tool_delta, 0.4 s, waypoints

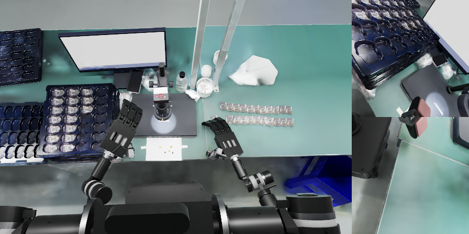R 211 1440 347, -94 25 23, 33 58 74, 117, tips -37 85 166, 68 209 226, 65 237 201, 73 256 168. L -228 1204 356, 67 70 26, 32 4 -95, 118, tips -31 -92 165, 54 -217 211, 51 -244 186, 49 -262 153. Camera 1466, 1 94 34, 100 -1 0

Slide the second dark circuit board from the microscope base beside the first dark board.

R498498499499500500500t500500501i501500500m500500500r500500500 L500500500500500500499t500500500i500500500m500500500r500500500
